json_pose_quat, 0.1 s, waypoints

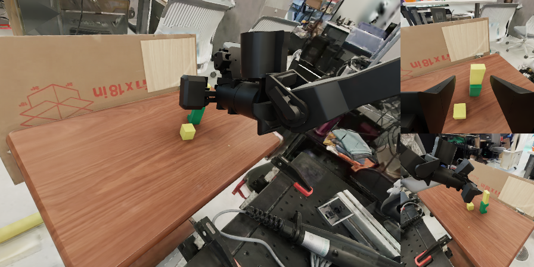R 569 -42 134, 83 -33 -46, -36 -93 1, 54. Camera 313 308 367, 43 -64 -64, -64 -71 28
{"arm": {"position": [0.569, -0.042, 0.134], "rotation": [0.101, 0.840, -0.153, 0.510], "gripper": 0.054}}

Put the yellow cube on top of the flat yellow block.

{"arm": {"position": [0.548, -0.006, 0.057], "rotation": [0.082, 0.865, -0.138, 0.475]}}
